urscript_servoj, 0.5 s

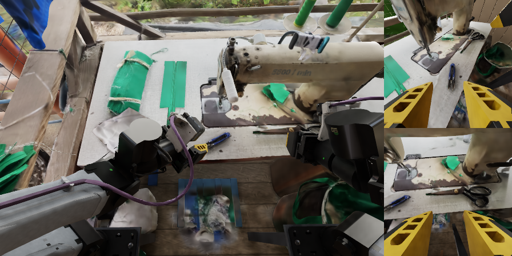R joints 31 45 31 -37 23 25, 227 -229 129, 69 -4 -72, -5 -100 1, 49. L joints -40 74 19 28 12 7, 242 40 102, 53 -72 -44, -81 -59 -2, 49. Camera 28 53 566, 47 -1 -88, -1 -100 0
servoj([0.5351, 0.7769, 0.5389, -0.6517, 0.3934, 0.4367]) # right
rq_move(120) # right
servoj([-0.7029, 1.2871, 0.3290, 0.4908, 0.2059, 0.1245]) # left
rq_move(120) # left

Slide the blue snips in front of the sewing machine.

rq_move(117) # right
servoj([-0.7016, 0.9834, 0.6483, -0.4809, -0.0019, -0.0083]) # left
rq_move(89) # left
